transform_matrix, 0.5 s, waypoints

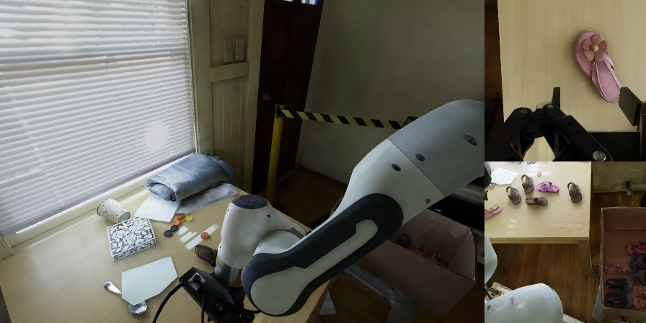R 428 590 124, -11 26 -96, 95 30 -3, 63. Camera 176 702 754, 73 -45 -52, -51 -86 3
matrix: -0.281 0.953 -0.112 0.428 0.918 0.301 0.259 0.590 0.281 -0.030 -0.959 0.124; gripper: 0.063

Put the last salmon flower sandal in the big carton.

matrix: -0.306 0.946 -0.105 0.440 0.904 0.323 0.281 0.628 0.300 -0.008 -0.954 0.111
